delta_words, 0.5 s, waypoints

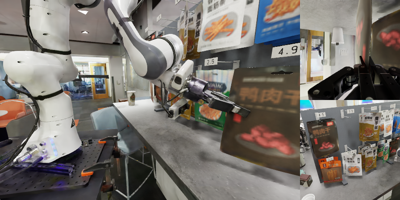R 254 102 322, 76 39 -52, 56 -1 83, 8. Camera 291, -1 19 98, 100 3 0

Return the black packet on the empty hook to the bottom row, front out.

R right 11 up 7 away 5 tipnear 1 ccw 1 close 1
